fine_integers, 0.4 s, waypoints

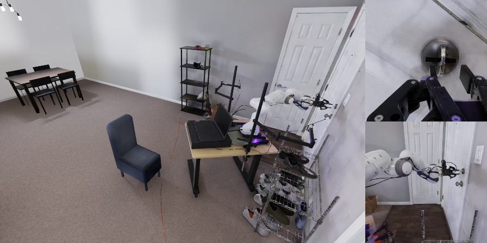R 947 53 305, 79 -61 0, -35 -46 -82, 37. Camera -1028 -1585 1211, 9 85 -52, 99 -11 0
94659,5287,30464,-14428,15028,-20602,3655

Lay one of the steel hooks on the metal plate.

82831,7471,21878,-15412,19742,-18110,3672
